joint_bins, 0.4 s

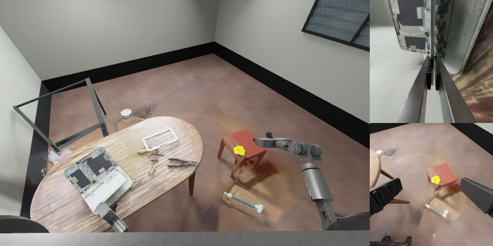R joints 107 -69 -71 -76 14 53 -9, 698 -493 209, 71 3 -70, 2 -100 -2, 96. L joints 92 91 -45 -43 62 98 -49, 348 477 83, 56 75 -34, -21 -27 -94, 5. Torso joints 286. Base. Camera 60 0 1040, 69 1 -72, 0 -100 -1

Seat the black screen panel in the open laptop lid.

128 128 128 128 128 128 128 255 133 124 127 108 131 134 140 0 128 128 128 128
